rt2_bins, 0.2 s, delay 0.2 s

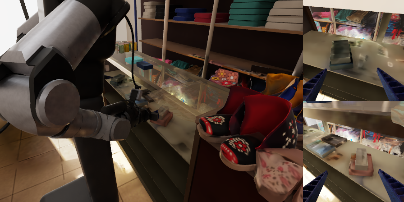R 193 -119 142, 81 53 -25, 55 -84 0, 103. L 236 486 114, 92 25 -31, 26 -96 0, 102. Camera -163 -675 553, 50 72 -49, 82 -57 0

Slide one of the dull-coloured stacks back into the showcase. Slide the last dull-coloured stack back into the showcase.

0 132 127 119 127 130 125 1 129 131 121 128 128 130 0
